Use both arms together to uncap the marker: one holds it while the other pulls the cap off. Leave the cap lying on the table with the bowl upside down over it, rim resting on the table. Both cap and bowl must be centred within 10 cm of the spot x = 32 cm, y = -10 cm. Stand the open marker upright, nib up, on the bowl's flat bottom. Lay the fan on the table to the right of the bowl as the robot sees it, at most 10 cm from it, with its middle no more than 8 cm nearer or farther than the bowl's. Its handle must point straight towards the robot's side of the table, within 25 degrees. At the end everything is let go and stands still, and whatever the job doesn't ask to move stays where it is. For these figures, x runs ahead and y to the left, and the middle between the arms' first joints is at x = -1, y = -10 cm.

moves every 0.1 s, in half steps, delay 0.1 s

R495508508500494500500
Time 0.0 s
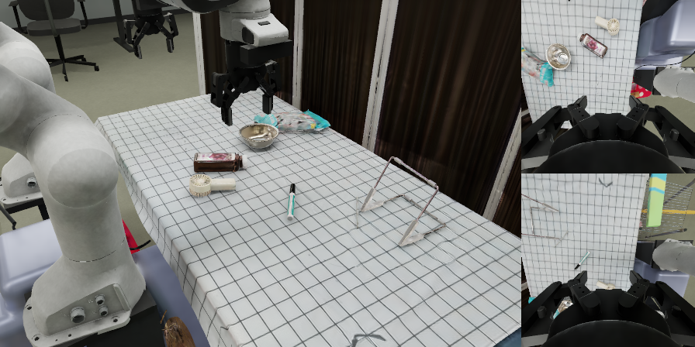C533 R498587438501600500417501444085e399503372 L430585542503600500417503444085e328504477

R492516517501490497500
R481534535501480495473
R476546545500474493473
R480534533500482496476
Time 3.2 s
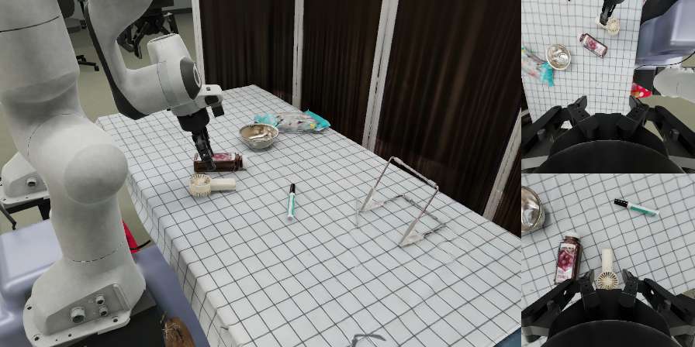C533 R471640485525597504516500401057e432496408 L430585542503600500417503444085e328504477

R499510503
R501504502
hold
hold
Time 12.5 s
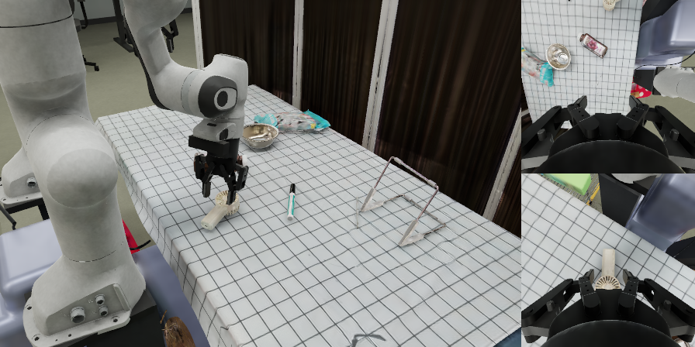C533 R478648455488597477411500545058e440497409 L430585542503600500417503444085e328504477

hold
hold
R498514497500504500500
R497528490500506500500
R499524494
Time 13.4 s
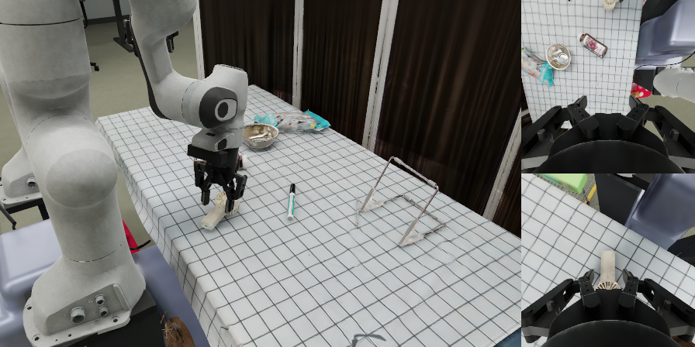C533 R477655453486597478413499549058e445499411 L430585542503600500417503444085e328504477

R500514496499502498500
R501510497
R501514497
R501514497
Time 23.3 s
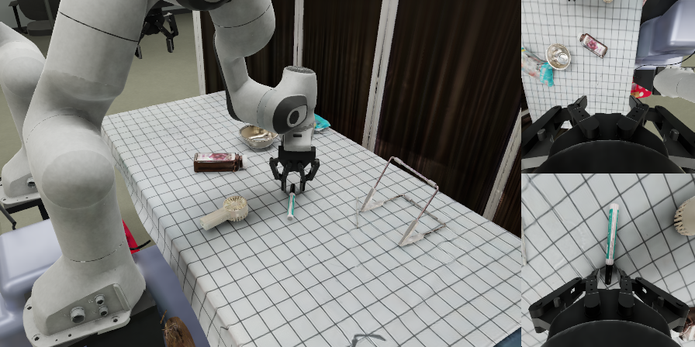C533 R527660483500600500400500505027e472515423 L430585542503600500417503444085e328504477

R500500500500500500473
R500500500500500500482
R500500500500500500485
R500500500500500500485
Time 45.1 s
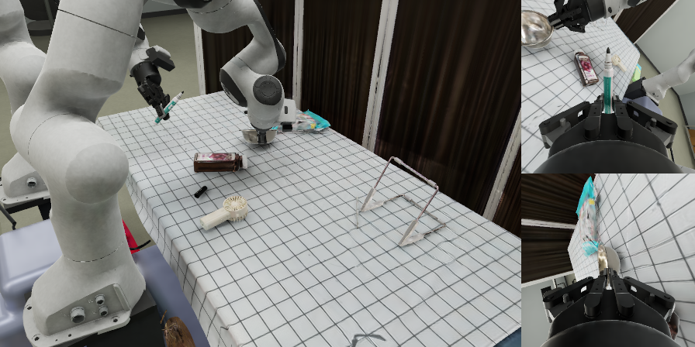C533 R504639536495569572499572430005e461514433 L433625528541561432462444427015e363496507

R477446474476504526495
R477448470475506529495
R473454463472506531495
R474452464471506529495
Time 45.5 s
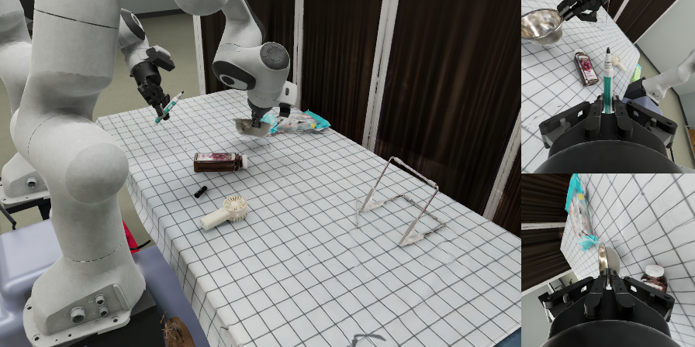C533 R500628531483578559482557420005e455507426 L433625528541561432462444427015e363496507

R473452463472506527495
R473456463472506527495
R472460461471506525495
R472460461471506525495
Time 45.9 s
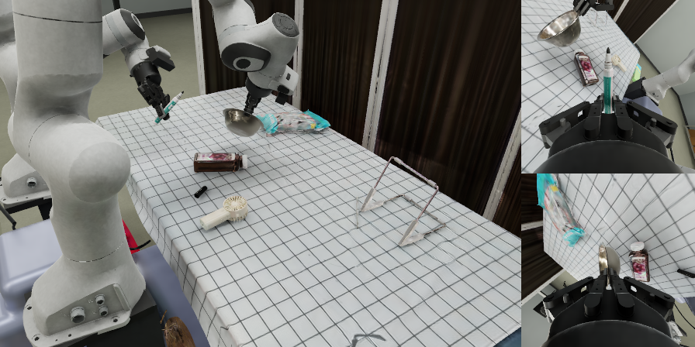C533 R494619523469584544469534411005e450503420 L433625528541561432462444427015e363496507

R470460462471508525495
R468462459468508524495
R470466458469508521495
R467466457470508523495
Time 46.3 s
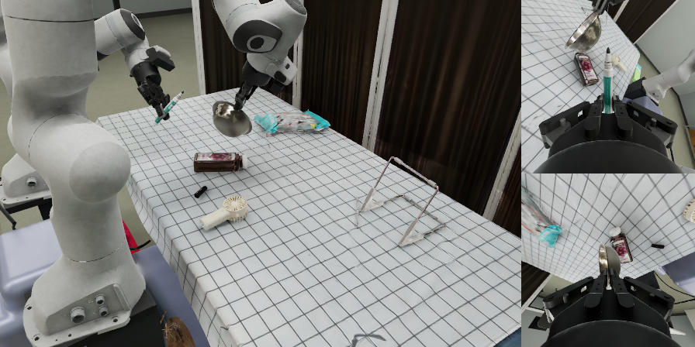C533 R487612515456586527460508409005e448501417 L433625528541561432462444427015e363496507

R466470455470508523495
R466472452469506521495
R465478454468506520495
R464480452468508520495
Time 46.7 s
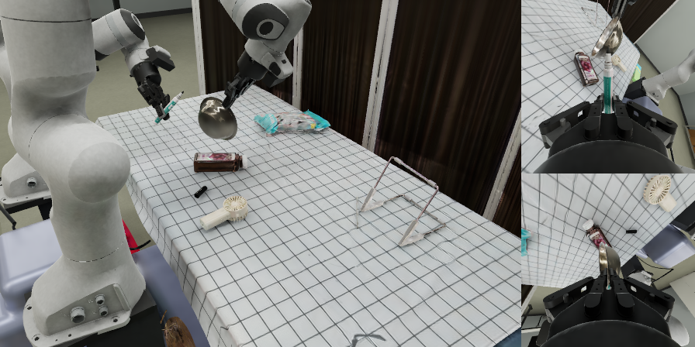C533 R480606506444582510455480413005e447501416 L433625528541561432462444427015e363496507

R465486451466508518495
R465490451466506518495
R462498453466506518495
R463502455466506518496
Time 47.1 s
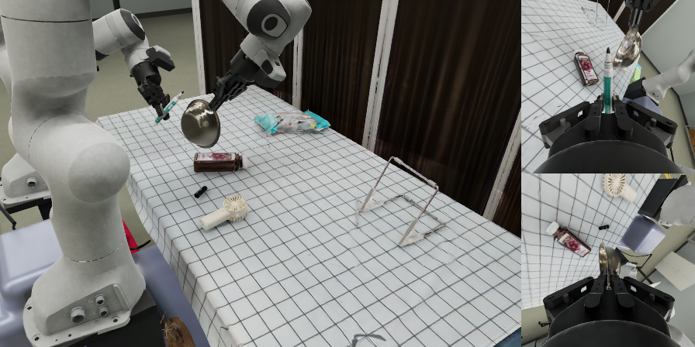C533 R472605495433574494455453424005e449501417 L433625528541561432462444427015e363496507

R468512454465504516496
R469518456465504516496
R470528462464504515496
R471532464464504515496
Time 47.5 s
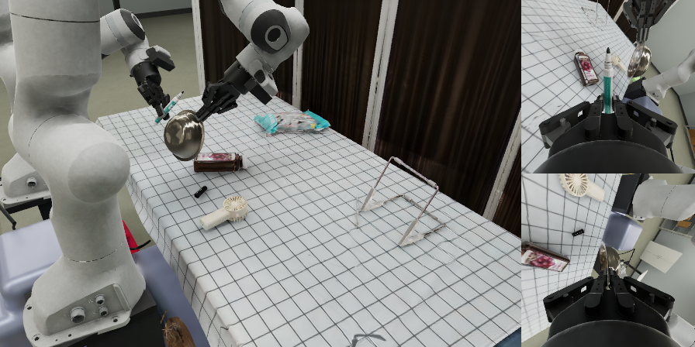C533 R465609486425562478460430441004e453504421 L433625528541561432462444427015e363496507

R477538470464502515496
R482542474464502515496
R487546482466502514496
R491540489470502511496
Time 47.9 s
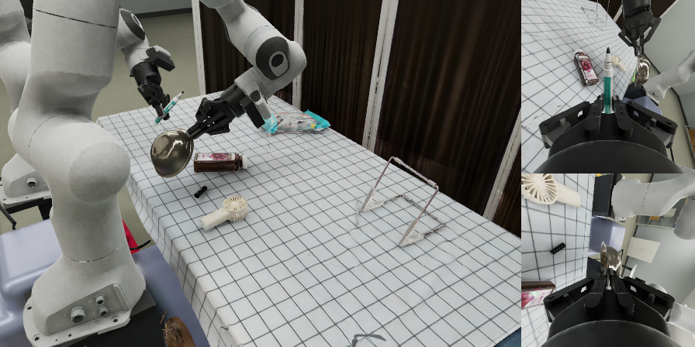C533 R460619480418546466467414462004e459511429 L433625528541561432462444427015e363496507

R496526493478500506496
R498520497483498506496
R498516497484500505496
R499520498484500505496
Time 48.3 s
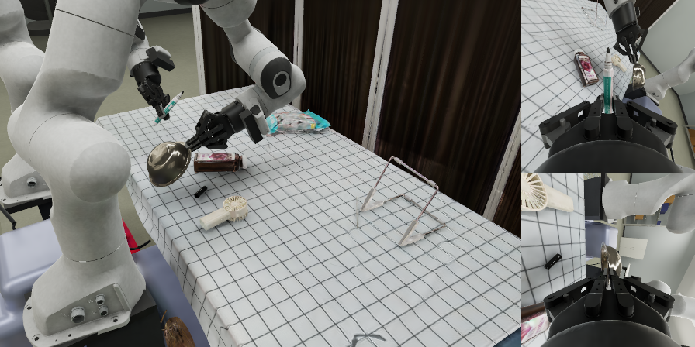C533 R459625479416537460471408475004e465517435 L433625528541561432462444427015e363496507

R501516497489500505496
R499508498490498503496
R499504498492500502496
R499506498492500502496
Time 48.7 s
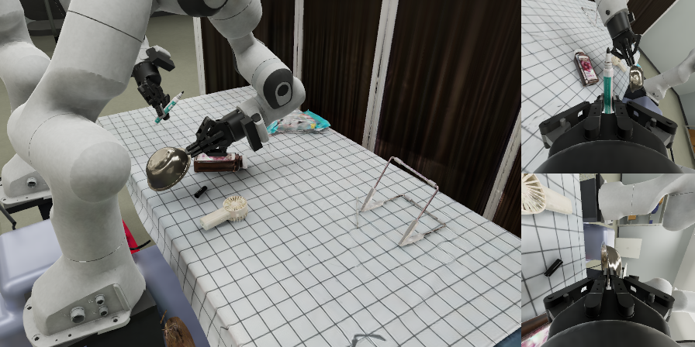C533 R459628478416533457473406482004e468522438 L433625528541561432462444427015e363496507

R499508498492500502496
R500510500490500503496
R500506500494500501496
hold
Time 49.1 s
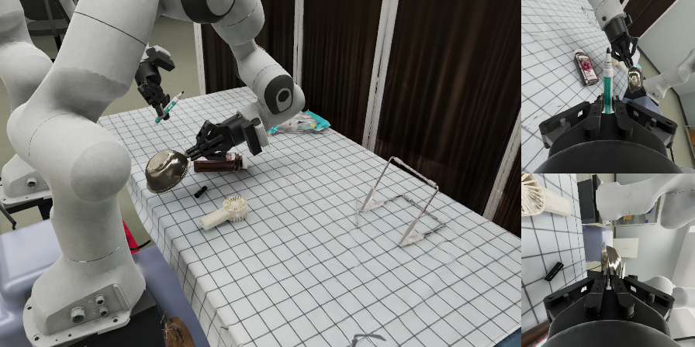C533 R459631478415529456474404487004e469524440 L433625528541561432462444427015e363496507

R502494499
R499494498
R499496498
hold
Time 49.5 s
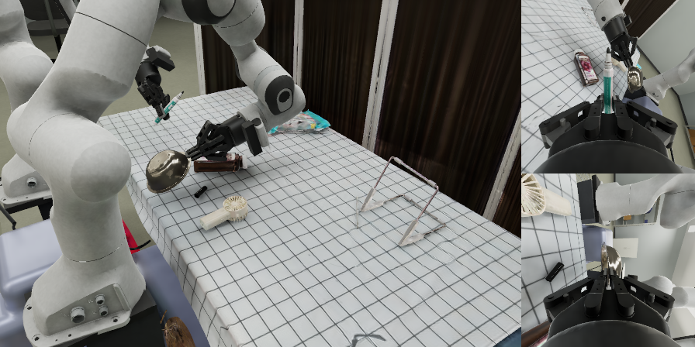C533 R459630478415529456474404487004e469525440 L433625528541561432462444427015e363496507

hold
hold
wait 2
R508506505
R514512508
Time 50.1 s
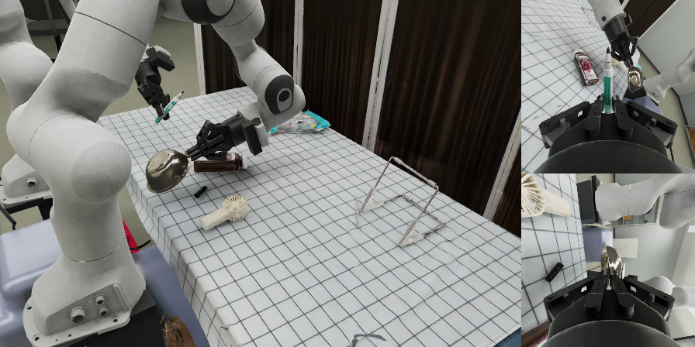C533 R459630478415529456474404487004e470526441 L433625528541561432462444427015e363496507

R527520514
R536526518
R542528519502498499496
R540528520502498496496
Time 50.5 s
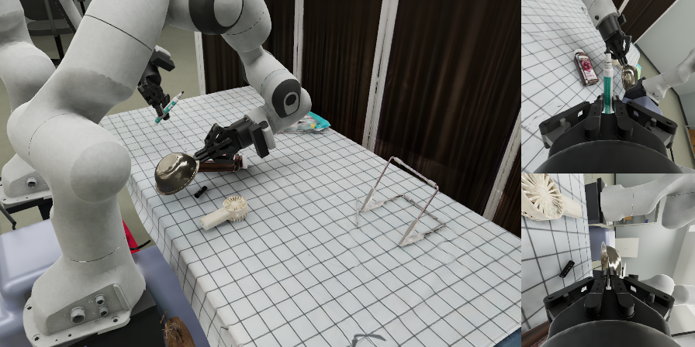C533 R466635482415530456473405486004e472531443 L433625528541561432462444427015e363496507

R536530518505498492496
R537532519505500490496
R535538516505500490496
R533540515505500490496
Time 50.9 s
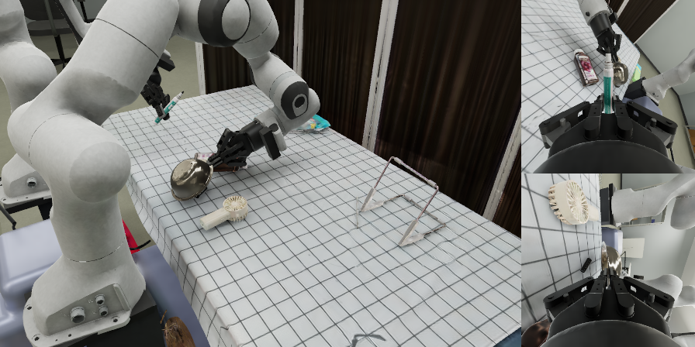C533 R473642486418537457467407483004e475536445 L433625528541561432462444427015e363496507

R527542514505498490496
R521538511505498490496
R517534508506500491496
R513532506505500492496
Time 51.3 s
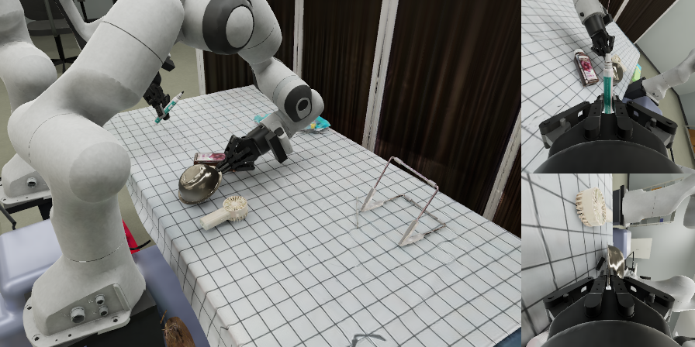C533 R477648488420543458462410480005e476539446 L433625528541561432462444427015e363496507

R511532503505500492495
R509530504503500493495
R507526503503498493494
R507524503503498493494
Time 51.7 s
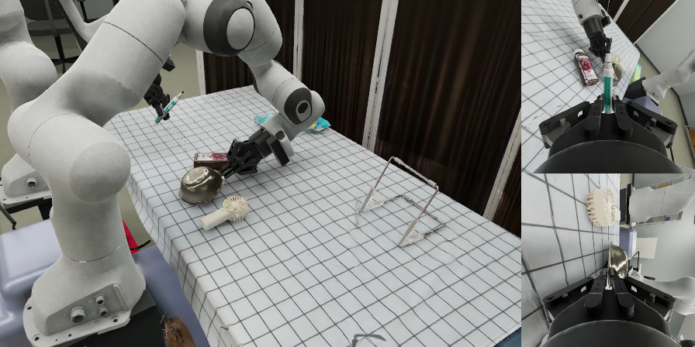C533 R479652489421547459459411479006e477540447 L433625528541561432462444427015e363496507

R507524503503498493494
R505524501504500495494
R507524500
R504518500502500496514
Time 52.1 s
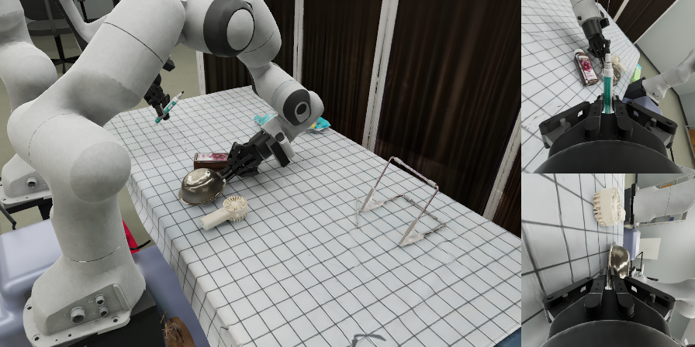C533 R479654489423549460457413477007e477540447 L433625528541561432462444427015e363496507

R503512501501500497508
R503508501501500497507
hold
hold
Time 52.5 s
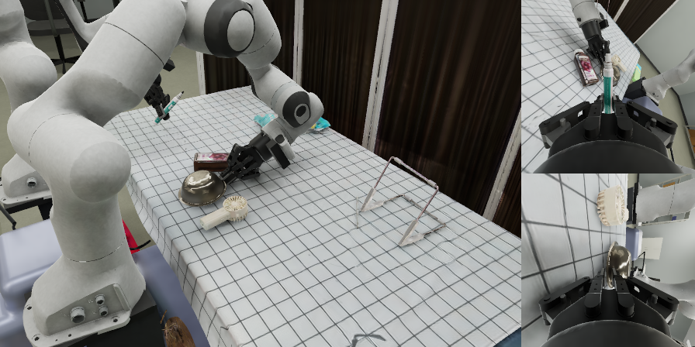C533 R480656489423550460456413477014e477540447 L433625528541561432462444427015e363496507

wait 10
R505498504 L507502489500502496490
R510498505 L514504477499506491490
R521490511 L529504455499510482490
R527484514 L537504445500512477490
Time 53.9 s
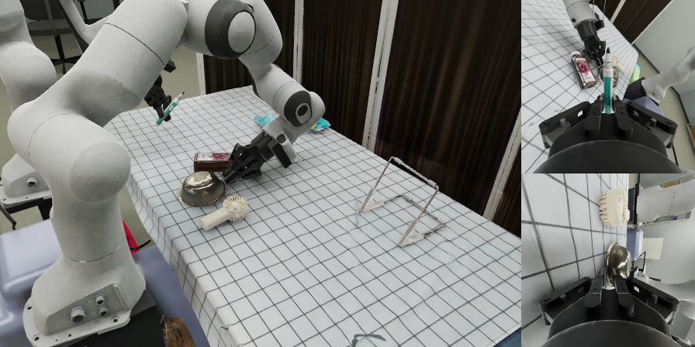C533 R482655490423550460455414477014e477541447 L436625523542558430454447429015e364496506

R522486513 L530504456500506484490
R520472509 L529502459500506484490
R521460511 L534496451501510478490
R525450515 L536498443499510479490
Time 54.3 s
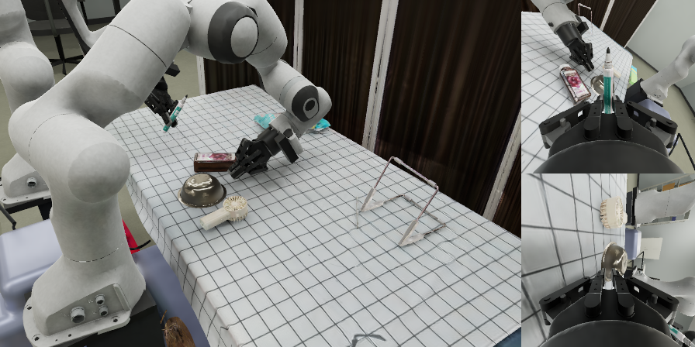C533 R487650493423550460455414477014e479542447 L443625513545551427442454432015e367496506

R523444512 L535500446501510478490
R520442509 L537498449502508476490
R518440510 L536498448499508479490
R514454508 L535500446501508478490
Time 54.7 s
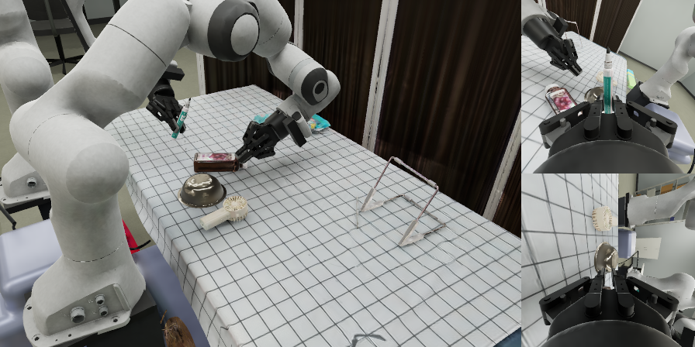C533 R492638495423550460455414477014e479541445 L450624501547545424431465437015e370496506

R508472505 L537502445502508476490
R504482502 L536504448501506478490
R504488502 L534514449501508478490
R500494500 L535520453502506476490
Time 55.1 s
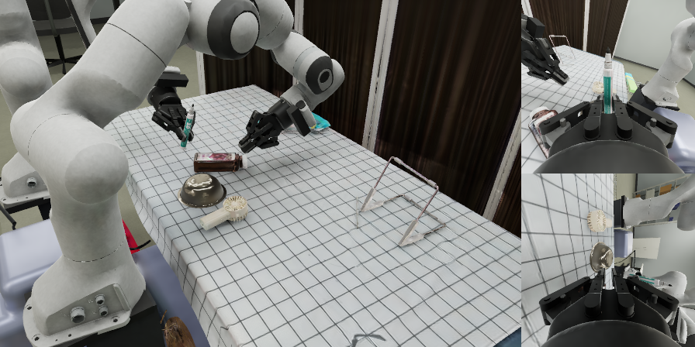C533 R493633496423550460455414477014e479540445 L457625490549538422422479441015e377498506

L533522454500506477490
L523526465500504481490
L518526480501504486490
L512526486502502487490
